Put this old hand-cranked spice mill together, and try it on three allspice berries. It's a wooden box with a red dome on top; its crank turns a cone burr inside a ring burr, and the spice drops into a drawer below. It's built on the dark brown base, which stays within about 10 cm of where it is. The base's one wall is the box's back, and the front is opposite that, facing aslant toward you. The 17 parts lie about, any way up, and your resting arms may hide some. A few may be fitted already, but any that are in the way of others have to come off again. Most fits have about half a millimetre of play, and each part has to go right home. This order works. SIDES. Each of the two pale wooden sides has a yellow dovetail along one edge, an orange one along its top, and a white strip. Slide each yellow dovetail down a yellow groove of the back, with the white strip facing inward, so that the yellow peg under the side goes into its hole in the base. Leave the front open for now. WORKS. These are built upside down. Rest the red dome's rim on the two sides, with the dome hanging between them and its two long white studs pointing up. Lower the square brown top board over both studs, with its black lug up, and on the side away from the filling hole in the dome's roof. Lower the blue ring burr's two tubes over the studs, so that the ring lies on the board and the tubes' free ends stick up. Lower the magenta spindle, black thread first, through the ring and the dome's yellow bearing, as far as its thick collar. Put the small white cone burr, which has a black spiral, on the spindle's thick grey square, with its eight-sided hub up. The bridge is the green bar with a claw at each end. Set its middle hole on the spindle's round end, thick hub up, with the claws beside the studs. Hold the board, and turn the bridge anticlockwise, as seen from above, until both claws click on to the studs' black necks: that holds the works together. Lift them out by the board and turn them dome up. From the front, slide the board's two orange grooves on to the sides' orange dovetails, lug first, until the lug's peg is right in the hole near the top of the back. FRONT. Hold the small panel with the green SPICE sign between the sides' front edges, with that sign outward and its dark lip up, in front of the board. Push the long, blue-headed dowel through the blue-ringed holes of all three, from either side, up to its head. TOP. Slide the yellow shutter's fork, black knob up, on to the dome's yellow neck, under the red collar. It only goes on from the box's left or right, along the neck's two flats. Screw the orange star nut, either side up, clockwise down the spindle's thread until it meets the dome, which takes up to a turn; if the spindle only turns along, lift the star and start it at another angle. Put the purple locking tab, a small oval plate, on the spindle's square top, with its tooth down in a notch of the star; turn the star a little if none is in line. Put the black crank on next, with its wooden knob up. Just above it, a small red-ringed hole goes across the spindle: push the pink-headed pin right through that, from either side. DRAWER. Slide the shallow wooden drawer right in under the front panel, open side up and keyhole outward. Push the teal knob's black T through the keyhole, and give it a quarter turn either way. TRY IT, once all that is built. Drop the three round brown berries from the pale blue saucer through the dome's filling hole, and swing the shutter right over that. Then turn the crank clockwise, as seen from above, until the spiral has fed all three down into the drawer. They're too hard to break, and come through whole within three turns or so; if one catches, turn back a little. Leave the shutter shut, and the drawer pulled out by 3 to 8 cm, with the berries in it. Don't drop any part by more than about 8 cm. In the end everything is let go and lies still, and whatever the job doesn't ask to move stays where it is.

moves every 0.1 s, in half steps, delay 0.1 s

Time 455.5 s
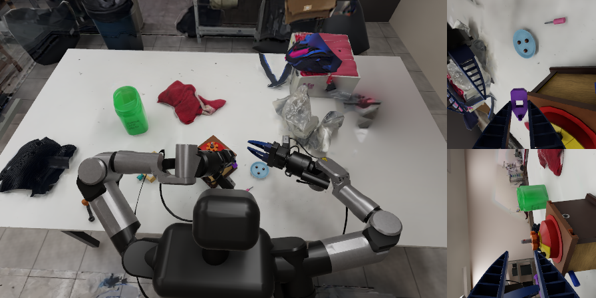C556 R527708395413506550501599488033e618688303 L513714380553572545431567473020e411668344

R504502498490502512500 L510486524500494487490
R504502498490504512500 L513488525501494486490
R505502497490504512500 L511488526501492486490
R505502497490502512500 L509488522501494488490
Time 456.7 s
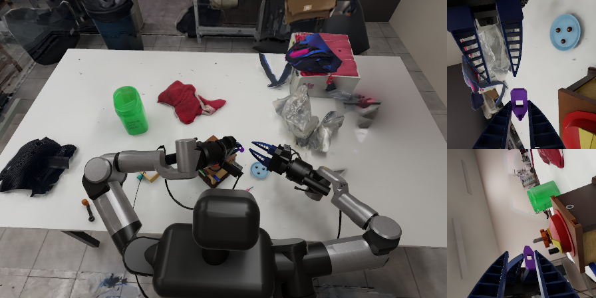C556 R530708395416496555478593473033e619692300 L519708393562557553452582468020e411675347

R502500499497500506500 L508498511501496493490
R502500499497502506500 L508500511
R502500499497502506500 L507500510500498496490
R499502498496500505500 L506498511e503516505
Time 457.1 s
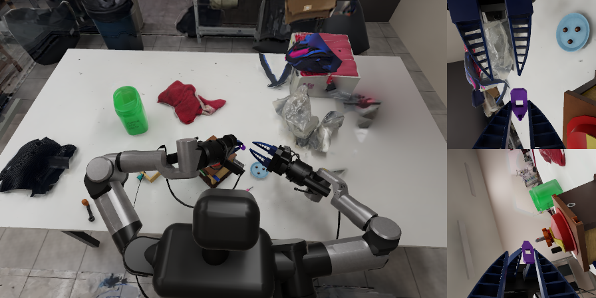C556 R531708394417494556473592470033e619693299 L520708396563554555457584467020e412676348

R500500500 L506500508500500496490
R500500500497500504500 L505498509499498494490
R500500500497500506500e500514496 L504498507
R502500499497500506500e500514496 L506496506500498496490
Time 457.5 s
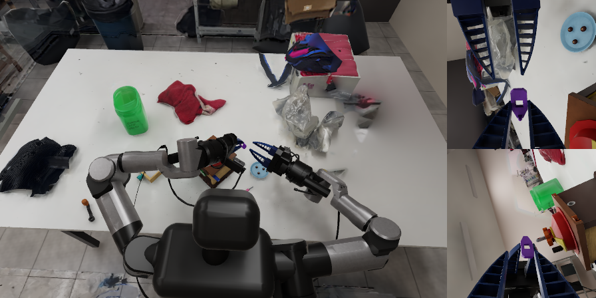C556 R530708394417493556471590468033e619693299 L521708397564553555459585466020e412679349

L506496508
R503500501497502504500 L506496508500500496490
L506496508
R501502497497500504500 L504498507500498496490
